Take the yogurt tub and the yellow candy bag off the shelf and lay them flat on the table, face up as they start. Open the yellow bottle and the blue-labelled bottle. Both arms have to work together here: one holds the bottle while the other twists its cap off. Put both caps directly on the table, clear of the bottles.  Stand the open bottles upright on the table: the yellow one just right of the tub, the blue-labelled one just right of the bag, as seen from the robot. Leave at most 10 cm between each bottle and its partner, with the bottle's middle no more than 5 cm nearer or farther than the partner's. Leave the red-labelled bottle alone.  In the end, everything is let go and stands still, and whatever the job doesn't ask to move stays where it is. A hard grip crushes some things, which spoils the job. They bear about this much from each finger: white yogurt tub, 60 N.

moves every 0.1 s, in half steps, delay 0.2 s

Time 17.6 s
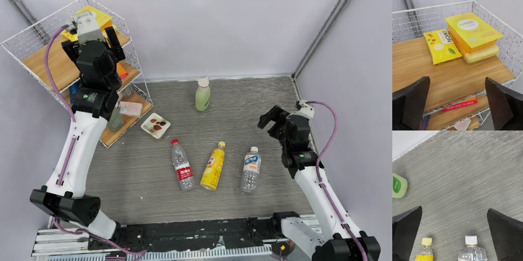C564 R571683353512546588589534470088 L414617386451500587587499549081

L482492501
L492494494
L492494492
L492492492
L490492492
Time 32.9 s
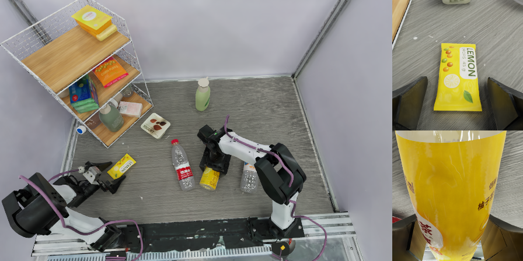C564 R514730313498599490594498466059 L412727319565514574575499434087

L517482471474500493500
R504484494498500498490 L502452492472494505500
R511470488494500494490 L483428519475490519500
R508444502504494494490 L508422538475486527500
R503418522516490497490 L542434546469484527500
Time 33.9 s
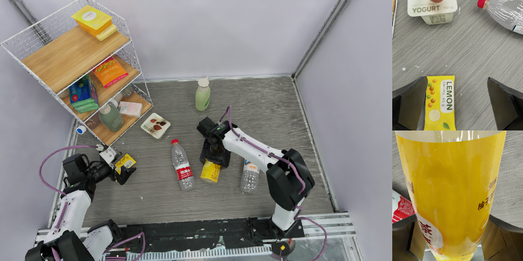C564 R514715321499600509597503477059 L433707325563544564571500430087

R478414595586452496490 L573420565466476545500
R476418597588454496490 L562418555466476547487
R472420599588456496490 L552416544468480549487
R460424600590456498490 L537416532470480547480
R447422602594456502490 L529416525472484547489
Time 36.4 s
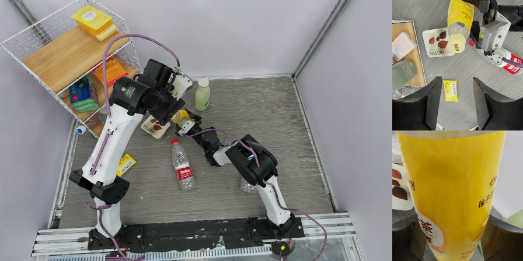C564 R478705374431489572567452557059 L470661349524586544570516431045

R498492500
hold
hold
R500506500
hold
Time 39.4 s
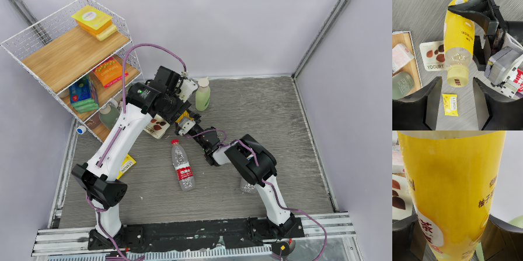C564 R478703374431485571568452556059 L474673356524586546570517431045

L500508502
L500506502
L500506502
L500506502
L500506502
L500506502
L500506502
L500506502
L502506502
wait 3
L500494498
L500494498
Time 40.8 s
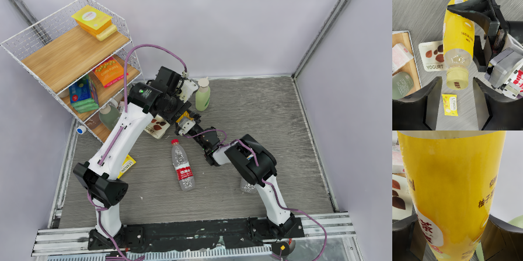C564 R478703374431485571568452556059 L474674356523586545570517431045

L500494498500500498460
L500496498500500498460
L500496500500500498469
L500496500500500498473
L500496500500500498473
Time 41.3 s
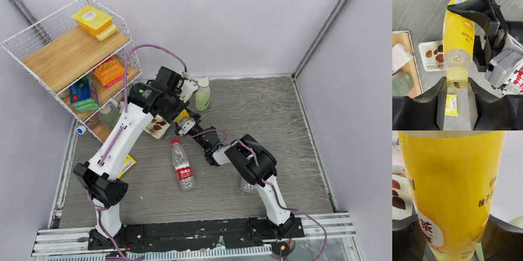C564 R478703374431485571568452556059 L474674356523586545570517431028

L500496498500500498473
L500496498
L500496498
L498496500495476486490
L498496500487452473490
L498496500478414453490
L496498502469386437490
R502504502 L494502504463366424490
R502504502 L494502502459356420490
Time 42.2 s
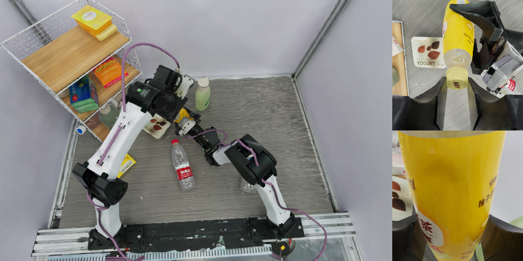C564 R477702374430484570567452556059 L474674356523586546589500454028

R502504500 L494502500460352418490
R502496500 L496494494462350418490
R502490500 L498488490464352418490
R502488500 L498486490463356420490
R502488500 L498490492467376430490
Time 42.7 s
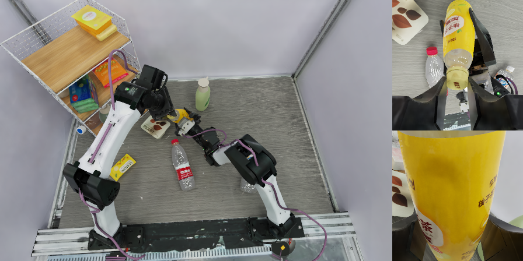C564 R477704374430487570566451557059 L472675356523586546581457541028

R502490500 L500494494473396441490
R502492500 L499492488480432461490
R502492500 L495488484485458477490
R502494500 L489472475491480488490
L485462467494490494490
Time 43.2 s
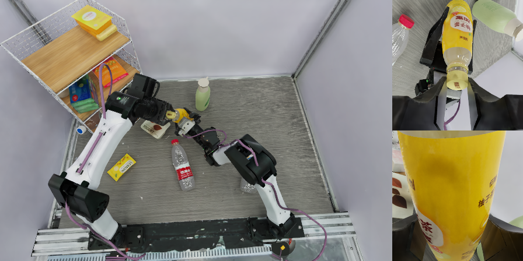C564 R477703374431485570567451556059 L472674355522586546528449581028

L485452467498496496490
L485448471502498496490
L487464479
L489482483
L489494485
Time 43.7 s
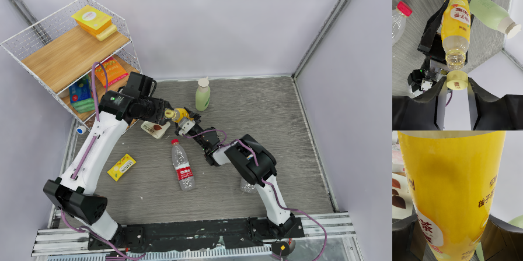C564 R478703374431485570567451556059 L472667352524585547523448582028

L491496488
L490496490
L490496490
L490494492
L494496492
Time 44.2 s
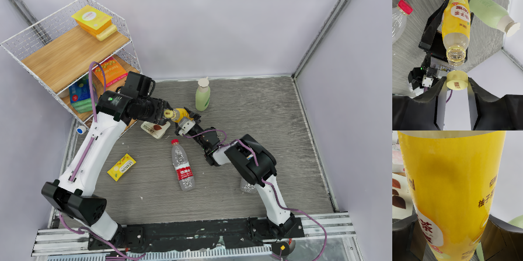C564 R477703374431485570567452556059 L471667351524586546523449583028

L496500494
L500504498
L500510500
L500510500
L500508500
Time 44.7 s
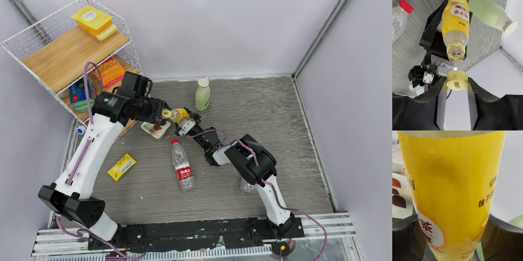C564 R478703374431485571567452556059 L470665350524585547522448583028

L500510500
L500510500
L500508500
L502504502
hold
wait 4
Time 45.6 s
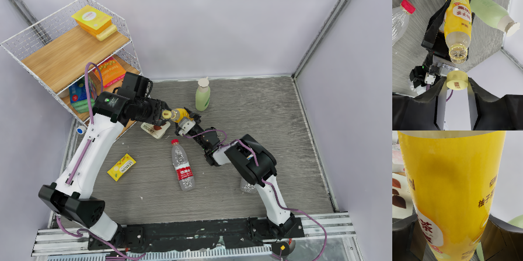C564 R478703374431485570567452556059 L470666350524586546522449583028

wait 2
R504504492490490504490 L498514492500504504490
R509508482478480507490 L497526480498506506490
R537498478461470512490 L490560446490510510490
R563486477449464516490 L484576415487514513490
R555496484443464520490 L479584391485518515490
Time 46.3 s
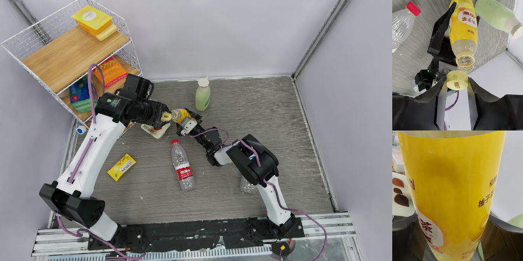C564 R480703373427487568566458563059 L469673348522589541526455585028

R530514489441464523490 L483584383487520515490
R476566489441462519490 L485592385487522517490
R435610487441460513490 L483602387485520519490
R426616495454468508490 L479608391483520519490
R436618499464476504490 L479608393483518519490
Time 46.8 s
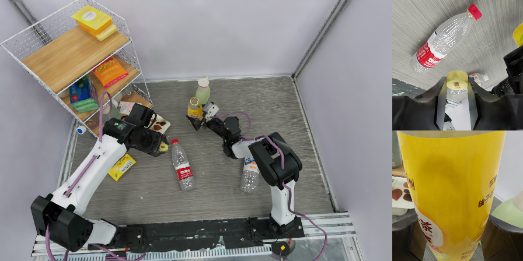C564 R489698374419491557558486580059 L465694323516596522540473588028

R456604492474484501490 L479608393485518519490
R466582491484488499490 L481610395485518519490
R476560493490492500490 L482602409487518517490
R478546495494494500490 L483596425491514516490
R480534497 L488580455497510512490
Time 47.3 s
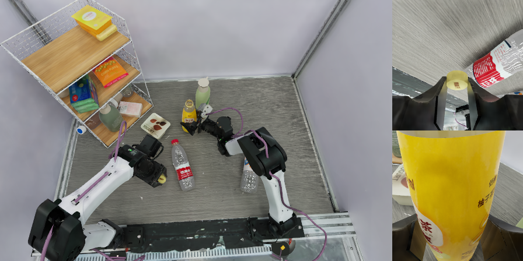C564 R484714374414499552552501586059 L461718299506600503553494584028

R480532497 L491570476500506508490
R480532497 L492552492500502508490
R480532497 L490540496500500508490
R482532497 L490524496500500508490
R482532495 L490514494500500506490
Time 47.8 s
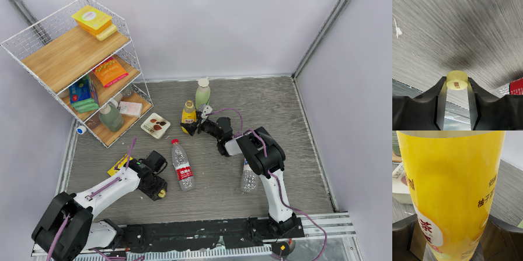C564 R484714374414498552552501586059 L460730292504600500557498582028

R484530495 L490508494500500508490
R490526494496496496490 L488508491500500508490
R494526494494498496490 L486508491498500508490
R498526494494500496490 L486508489498500508490
R500526494492500496490 L488506491498500508490
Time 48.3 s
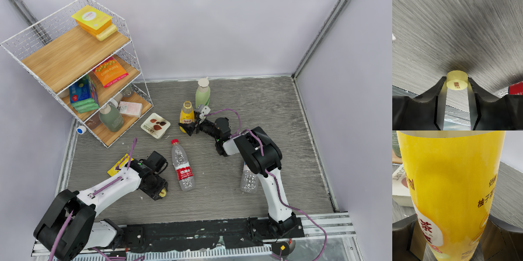C564 R481715374414496550550500587059 L460731293504600501558497582028

R502526494492500494490 L490504492498500506490
R502526496492500494490 L492502494
R502526496492500494490 L494502494
R502524496492500496490 L496500494
R502524496492500496490 L496500496
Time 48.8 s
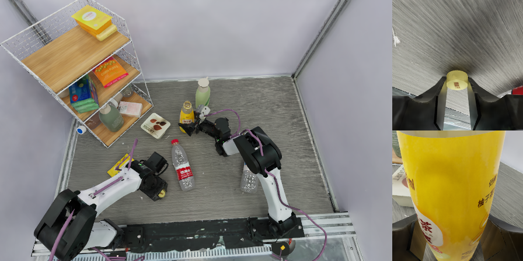C564 R481715374413495550550500587059 L459732292501600501558498581028

R502524496492500496490
R502524496492500496490
R502522496494500496490
R502520496494500496490
R502512496492500492490 L502500500500498500533
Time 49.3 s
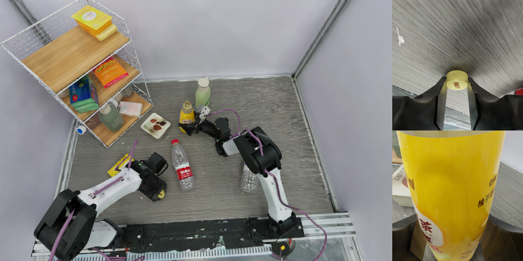C564 R481715374413495550550500587059 L459732292500600500558500581028

R502504496490500490490 L502500500500498500533
R502506496490500490529 L502500502500498500530
R502506496490500492529
R504504496492500494527
R504472504506502502500
R504452510516502507500
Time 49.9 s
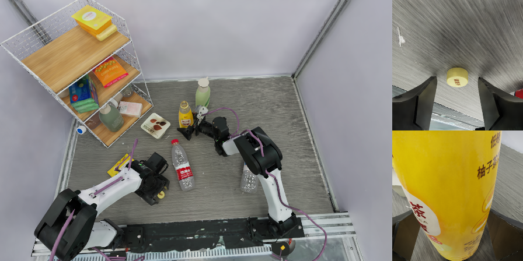C564 R481722372413508549549506587087 L459732292500600500557500582060

R503442512520502509500
R501440512520502509500
R501440512520502509500 L496490494498500502500
R501440514520502511500 L493482488494500504500
R510440506518500509500 L489458481492500506500
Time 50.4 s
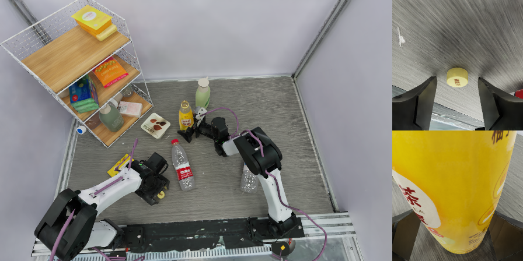C564 R481724372413510549549507587087 L459732291500600500557500582060

R520444497514498505500 L491434484494502504500
R547454478506498498500 L500404498500502500500
R568462463500498494500 L504388506504502496500
R596478458487508487500 L508402510506500494500
R610490459477518485500 L508426508506502496500
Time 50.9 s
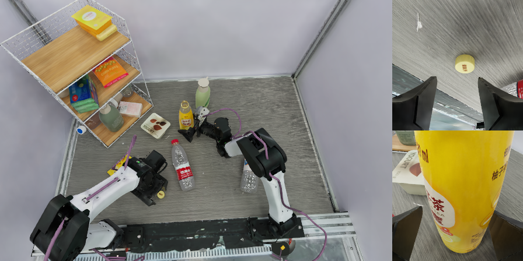C564 R485716368413507548548502588087 L458721291499600497557503582060

R614508449457534478500 L502458500
R617524439443546473500 L500476498
R619534427431556469500 L500486500
R625538423425564467500 L502488502
R628546416421568467500 L504488504
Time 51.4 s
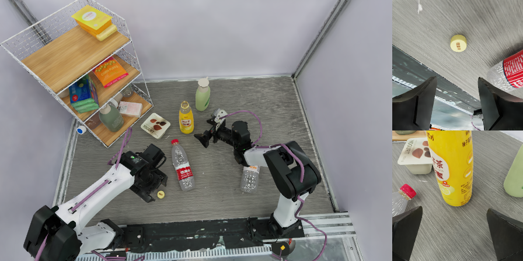C564 R505708357423523560563509577087 L458714291499600498557502582060

R632554410417570466500 L504488506504500496500
R634560402415570464500 L504488506504500496500
R635560396413572464500 L504490504
R633548396415572466500 L502494504
R630526402421572467500 L502498502
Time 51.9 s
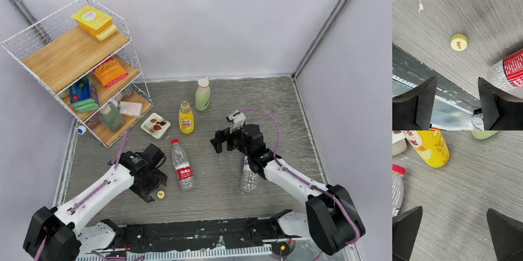C564 R526705343454555569588518544087 L459712292500600500557500582060

R628510404427570469500
R628506402427570467500
R626502403429570469500
R622498407433568469500
R597498428447554476500
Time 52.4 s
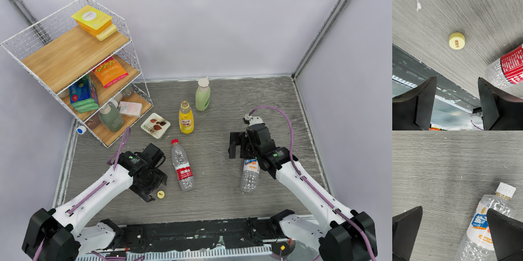C564 R545703330488583555599513503087 L459712292500600500557500582060

R574502447457542480500
R548510464469528485500
R531510475476520489500
R521508483484514491500
R519504489486512493500
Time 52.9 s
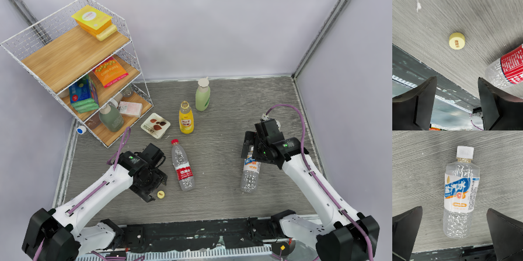C564 R556701322505592540598503481087 L459712292500600500557500582060

R516504493488510493500
R516504493488510493500
R512504495490508494500
R508504494494506496500
R506502494
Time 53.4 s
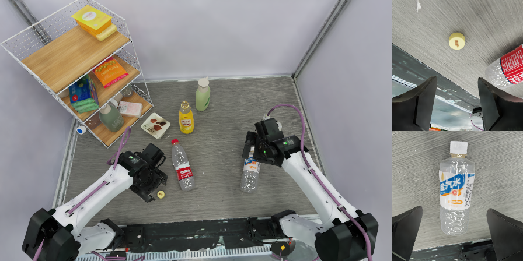C564 R557702322508593536597500477087 L459712292500600500557500582060

hold
hold
hold
hold
hold
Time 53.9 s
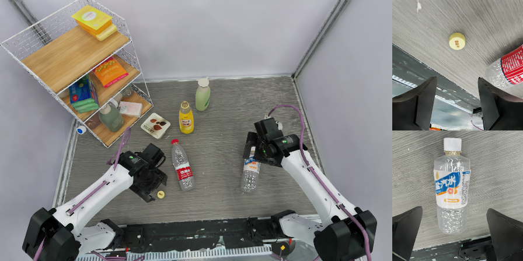C564 R558702321510594534597498475087 L459712292500600500557500582060

R492508490490498506500
R487518477480498509500
R479542467459500516500
R470562461445500520500
R471578467445502520500
R471580473453502518500
R477574483471502515500
R480570489485500513500
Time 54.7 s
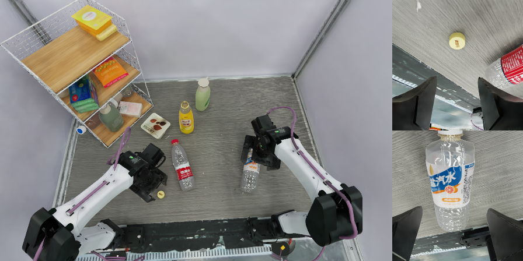C564 R556713317505600507596497474087 L459712292500600500557500582060

R486572489492500510500
R489576485494500508500
R491566482492498506500
R493554480492498506500
R493534484494498506500
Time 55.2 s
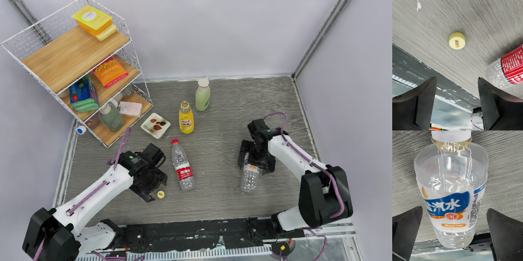C564 R556725315503600500596497473087 L459712292500600500557500582060

R493522486494498506500
R493516484494498506500
R493516482492498506500
R493516480492498506500
R495516480492498506500
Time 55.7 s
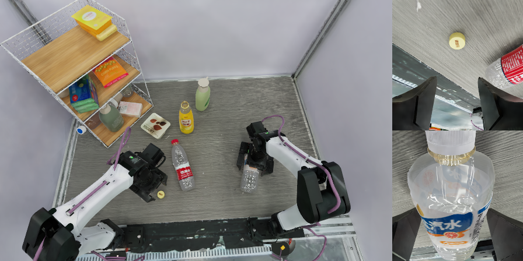C564 R555727316503600501596497473087 L459712292500600500557500582060

R495514480492498504500
R497508486494500504500
R498502494
hold
hold
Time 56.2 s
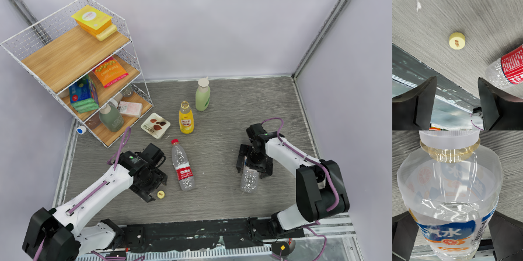C564 R554729313500600497596499473087 L459712292500600500557500582060

hold
hold
R502500500500498498460
R502500500500498498460
R500500500500498498460
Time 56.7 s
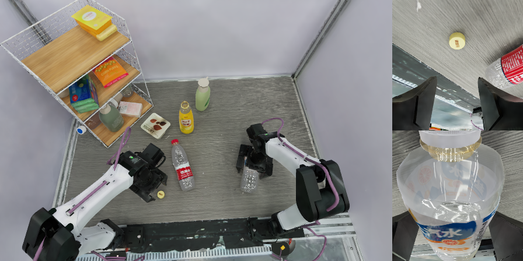C564 R554729313500600497596499473075 L459712292500600500557500582060

R502500500500500498460
R502500500500500498460
R502500500500500498460
L496492502502514502500
L492484504504528506500
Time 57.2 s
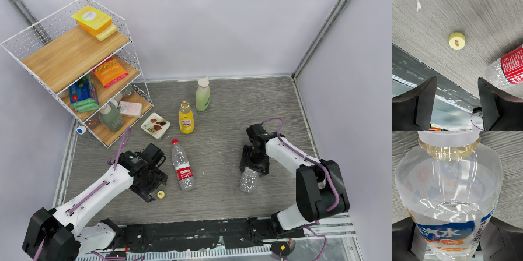C564 R554729313500600497596499473058 L459712292500600500557500582060

R504484490496500498490 L497462516510552508500
R507468480492500498490 L497446526513568513500
R502442502506496496490 L499432534519582515500
R495418530522490499490 L496428536521588517500
R479406563550478500490 L493428534521592521494
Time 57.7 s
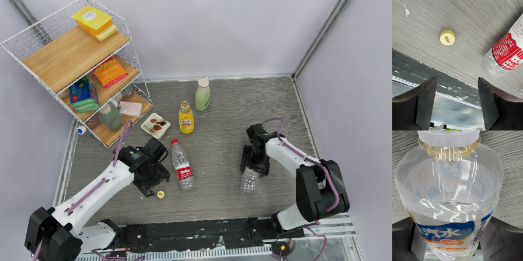C564 R555728311501600494596497473058 L462704298502600508577493564060

R466408581570468501490 L492428536521592521494
R455420576580458500490 L494428538521594523494
R450428580584454498460 L494430538523594521500
R451436578586454498460 L496428538523594521500
R450434584588454498460 L498428540523594521500
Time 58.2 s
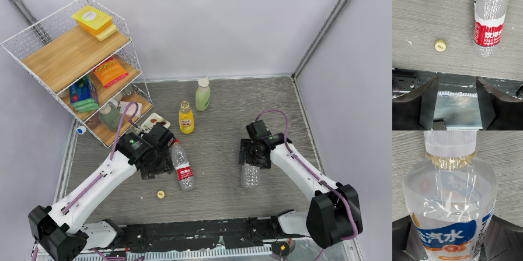C564 R550714320499596528600504492065 L466688306505597522598491515053

R446426588594454500490 L500426542523594521495
R442414592598454502490 L502428542525594519495
R436404591602454504460 L504428540523594519495
R434394593604454507460 L506428538523594517500
R426388589604456507460 L512426539521592515500
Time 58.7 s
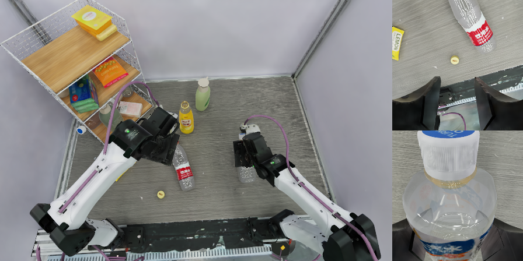C564 R543708329486574565597498522056 L468673315514593533592500462049

R420382583604458509490 L514430537521590513500
R401380572600460510490 L513442531518568509500
R387378561598462512490 L509456526514550507500
R366388548591464514490 L501478514508528504500
R356394538585468514490 L498492508502516504500
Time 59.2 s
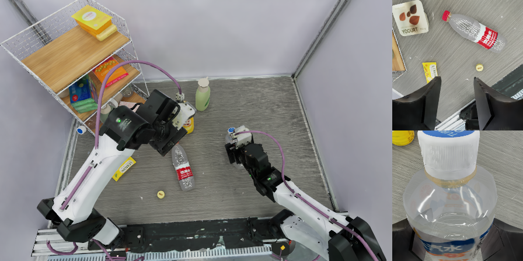C564 R531702339466539586588482543056 L472659323526589538565513425048

R341400527581472516490 L498500500500508502500
R329402519577472517490
R317400518573472519490
R309390520571472523490
R341390517561480527490
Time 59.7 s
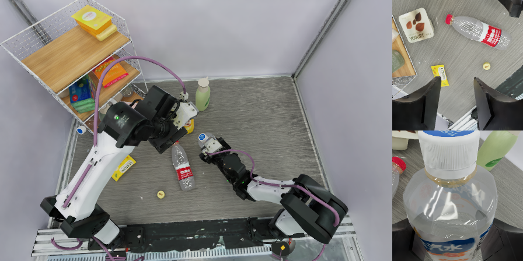C564 R502706341446517583573461556056 L472658324526589537560515421048

R377402511547484526490
R434412507533492523490
R464418506525496523490
R480426503519498523490
R482432501517498521490
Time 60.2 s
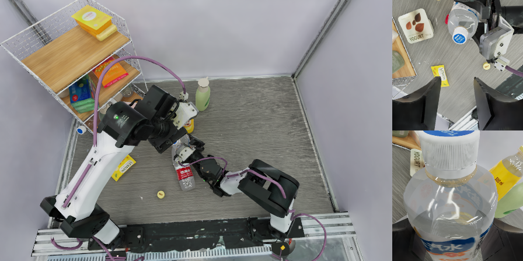C564 R481701343437500578568452555056 L472658324526589536560515421048

R482438501515498521490
R480440501513498519490
R482446499511496517490
R488462497509498512490
R496478498506498508490
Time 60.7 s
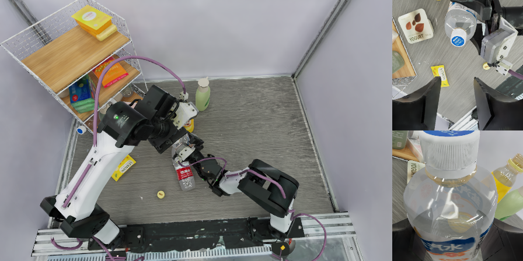C564 R480696343437493578571453553056 L472658324527589537560515421048

R498488498
hold
hold
R498504500
R498504500
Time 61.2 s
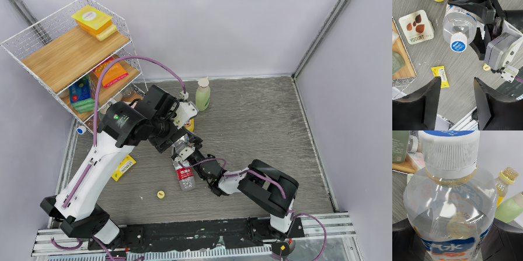C564 R479692343438488577573455552056 L472658324527589537560515421048

R498504500
R500504500
R500504500
R500504500
hold
R500504500
R500504500
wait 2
R500504500
hold
L506504508502498496490
L511508517504494494490
L519528525504490492492
L527544531502486492500
L529556533502484492500
L530556535502486494500
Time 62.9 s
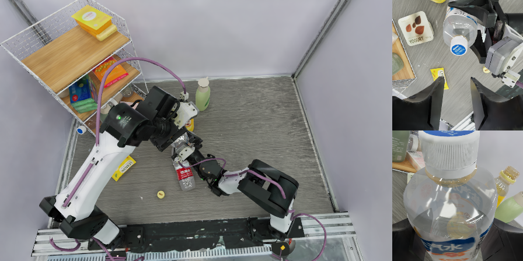C564 R479693343438489577572455552056 L473662326527589537562514422037

L527550533504490494500
L523540531504492496500
L517532525504494498500
L511524519
L507518514
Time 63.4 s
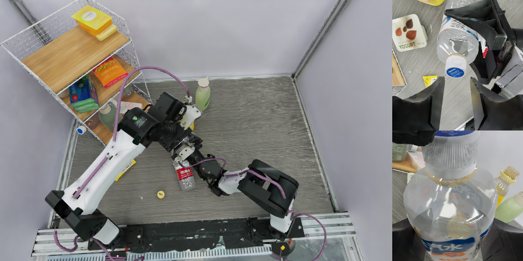C564 R479693343438489577572455552056 L476672329527589537565511425037

L506512510
L504504508
L504502508
L502502506
L500502504
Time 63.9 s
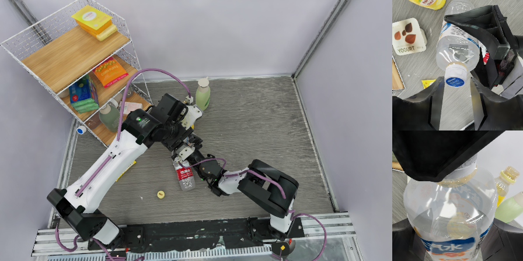C564 R479693343438489577572455552056 L477674330527588538566511425037

L500502504
L502502504
L502502502
hold
hold
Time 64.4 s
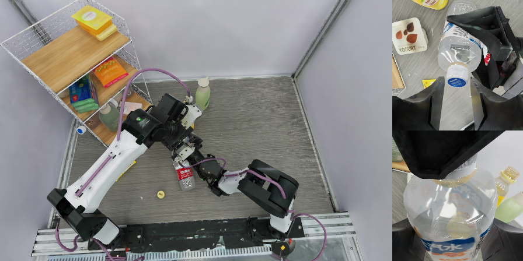C564 R479693343438489577572455552056 L477674331526588539567512427037

hold
hold
hold
hold
hold
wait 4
